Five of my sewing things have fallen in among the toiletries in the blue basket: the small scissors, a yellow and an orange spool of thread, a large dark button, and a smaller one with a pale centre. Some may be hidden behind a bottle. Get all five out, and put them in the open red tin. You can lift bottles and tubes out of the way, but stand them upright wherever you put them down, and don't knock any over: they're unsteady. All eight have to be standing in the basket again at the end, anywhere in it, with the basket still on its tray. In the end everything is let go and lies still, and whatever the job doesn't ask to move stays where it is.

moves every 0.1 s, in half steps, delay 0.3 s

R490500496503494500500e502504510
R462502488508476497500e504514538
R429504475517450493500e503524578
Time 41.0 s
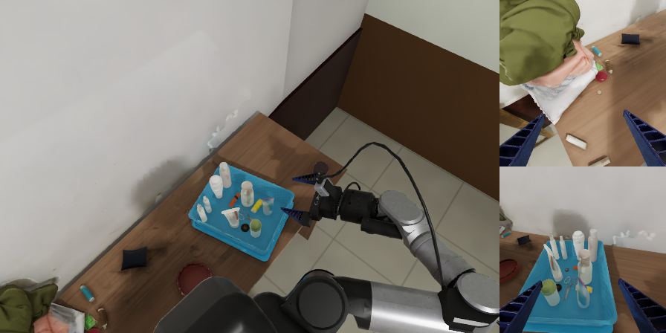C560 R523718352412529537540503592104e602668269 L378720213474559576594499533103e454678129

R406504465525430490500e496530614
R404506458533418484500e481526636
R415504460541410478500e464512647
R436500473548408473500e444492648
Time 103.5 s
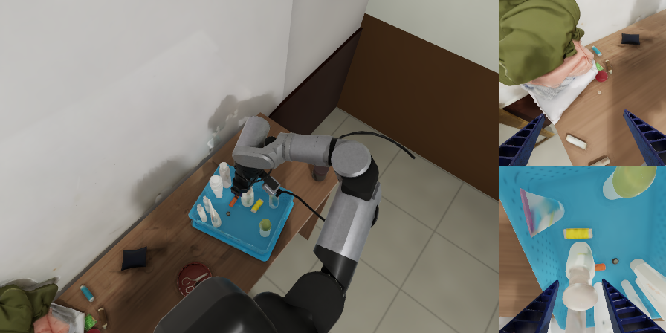C560 R495746368499600499440499420059e555656338 L378720213474559576594499533103e454678129

R501526499
R501518499
R503510500
R500506500
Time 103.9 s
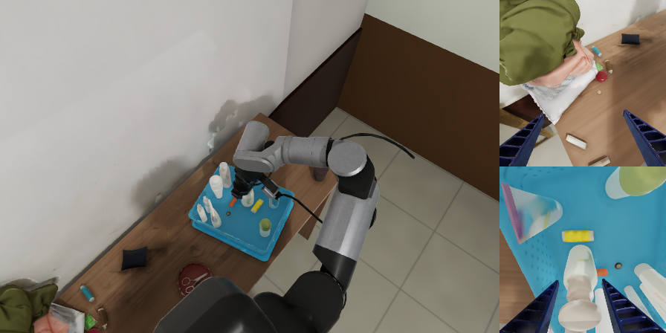C560 R495750368499600499440499420059e554657339 L378720213474559576594499533103e454678129

R500506500
R500508500
R503506500501500499494
R503502500501500499494
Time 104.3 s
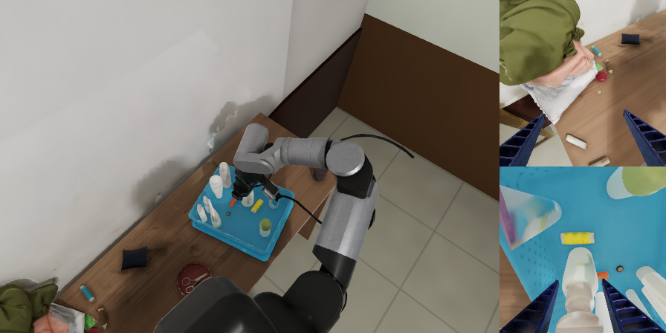C560 R495753368499600499441499420059e553658339 L378720213474559576594499533103e454678129

R501500499500500500488
R500500500500500500488
R500500500500500500488
R500500500500500500488
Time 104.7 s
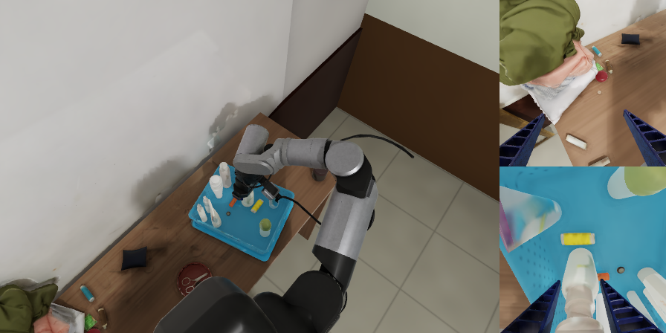C560 R496754368500600499440499420053e553658339 L378720213474559576594499533103e454678129

R500500500500500500488
R500500500500500500488
R500500500500500500494
R500500500500500500494
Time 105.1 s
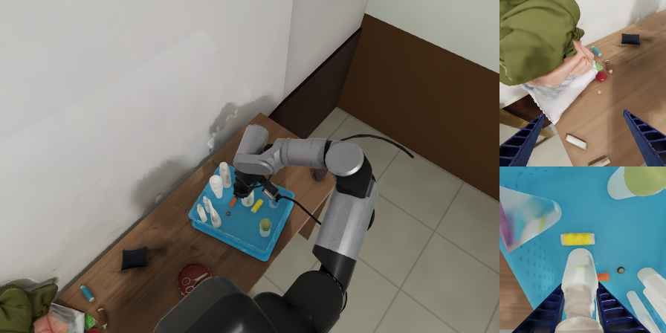C560 R496754368500600499440499420038e553658339 L378720213474559576594499533103e454678129

R500492500500500500494
R500482500500500500504
R500476500
R497474500
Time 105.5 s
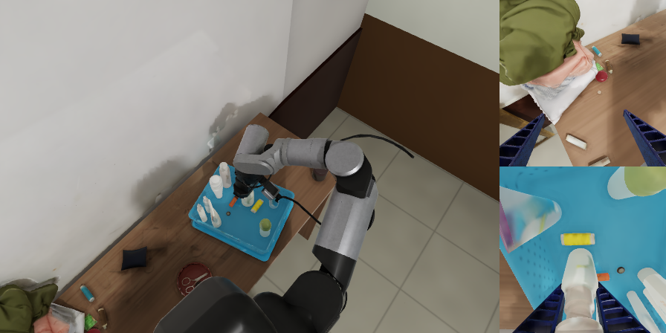C560 R496754368500600499440499420038e553658339 L378720213474559576594499533103e454678129

R497476500
R497476500
R499476501
R499474501
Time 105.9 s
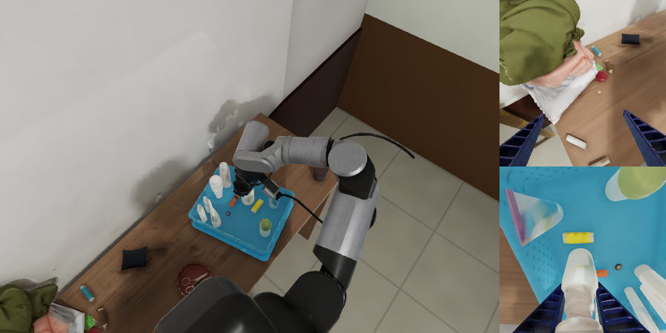C560 R496750368500600499440499420038e554657338 L378720213474559576594499533103e454678129

R499484501
R497492503
hold
hold
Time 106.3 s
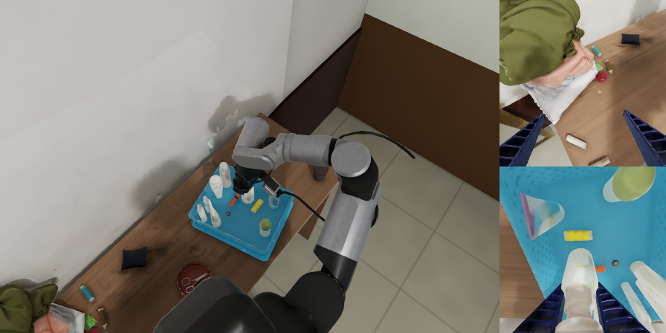C560 R496745368500600499441499420038e555656338 L378720213474559576594499533103e454678129

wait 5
R501500487500514500500
R501500477500528500500
R502502470500530500500
R502502470500530500500
R502502470500532500500
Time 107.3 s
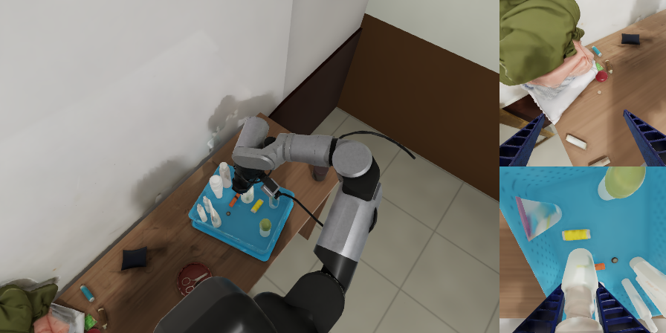C560 R496745367500600499437499423038e555655338 L378720213474559576594499533103e454678129

R503502473500532500500
R504502471500530500500
R502502470500530500500
R502502470500532500500
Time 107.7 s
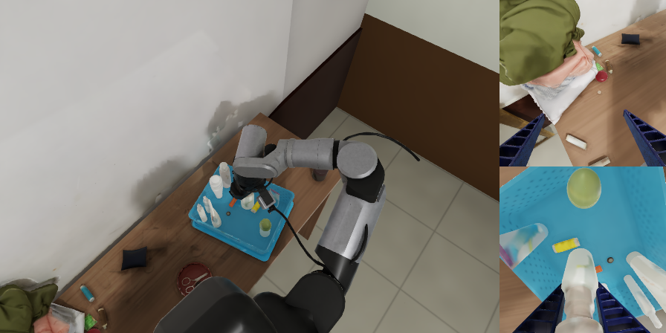C560 R496745360499600499418499443038e557654337 L378720213474559576594499533103e454678129

R502502470501532499500
R504500471501532499500
R502500470500530500500
R504502471500530500500
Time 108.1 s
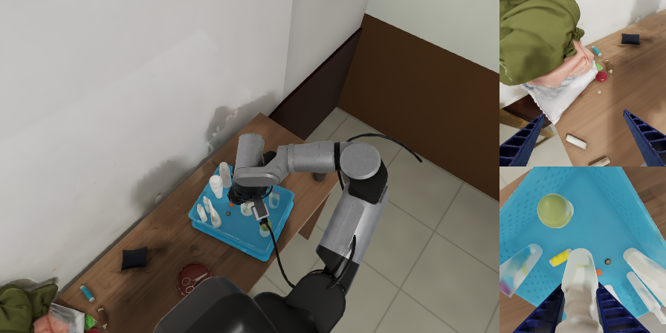C560 R496745354499600500407499464038e558654336 L378720213474559576594499533103e454678129

R504502471500532500500
R504502471500532500500
R504502471500530500500
R505502470501530499500
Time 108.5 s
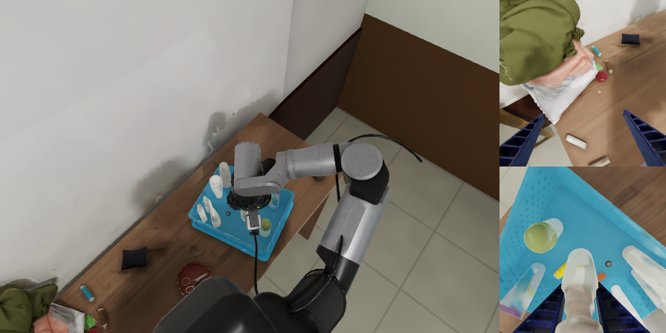C560 R496745348499600500401499488038e558653336 L378720213474559576594499533103e454678129

R504500471500532497500
R502500470499530499500
R502500470500530500500
R502502470500532500500
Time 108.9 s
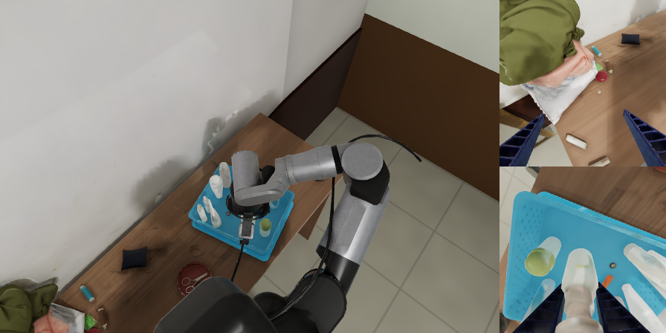C560 R496745342499600501401499513038e558653336 L378720213474559576594499533103e454678129

R501502472500532500500
R501508474500526500500
R501514477500520500500
R501524487500510500500
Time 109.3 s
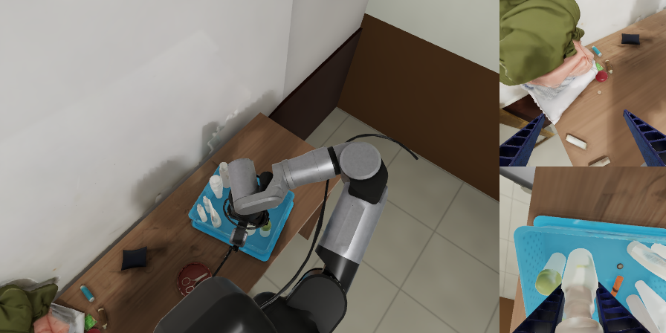C560 R496745336499600500407499537038e557652336 L378720213474559576594499533103e454678129

R502530494
R504532496
R504530496
R504522496
